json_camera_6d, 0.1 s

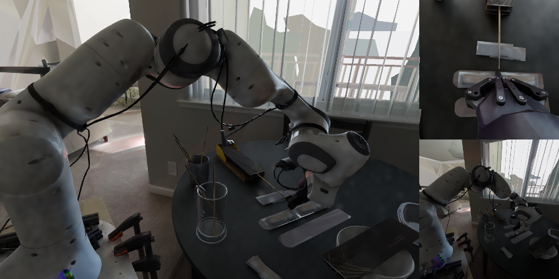R 281 226 829, -22 64 74, 90 -17 41, 2. Camera 562, 1 -92 -39
{"arm": {"position": [0.281, 0.226, 0.829], "rotation": [-0.385, -0.753, 0.533, 0.896, -0.167, 0.410], "gripper": 0.002}}

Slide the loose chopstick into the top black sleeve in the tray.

{"arm": {"position": [0.276, 0.220, 0.842], "rotation": [-0.383, -0.747, 0.542, 0.898, -0.164, 0.409], "gripper": 0.000}}
